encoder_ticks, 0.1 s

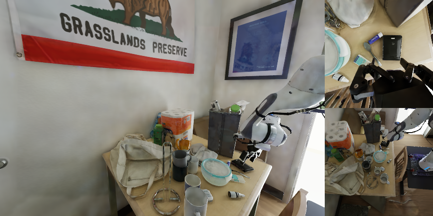R joints -11 22 -15 -136 40 166 133, 471 -271 70, 22 -4 -98, -28 -96 -3, 88. Camera 262 582 563, 77 -60 -20, -61 -79 2
1922,2295,1875,504,2502,3940,3559,88

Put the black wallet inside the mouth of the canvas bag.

1890,2320,1901,507,2547,3989,3535,88
